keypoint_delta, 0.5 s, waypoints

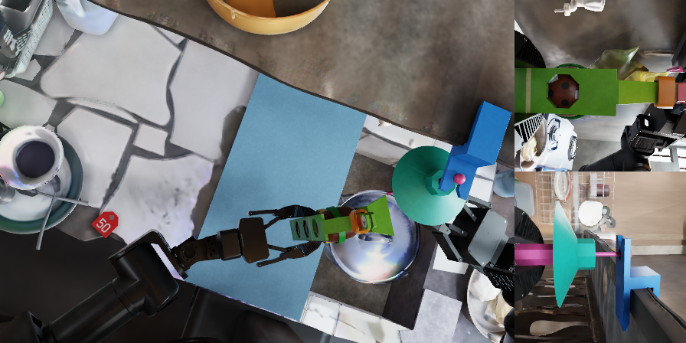R 314 645 64, -80 -25 55, 56 1 83, 22. L 213 879 12, 98 -1 18, 18 -1 -98, 45. Camera 1380, 12 98 13, 99 -12 0

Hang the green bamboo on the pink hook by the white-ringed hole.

R500500500512500518488500482 L505500511491500544508499455
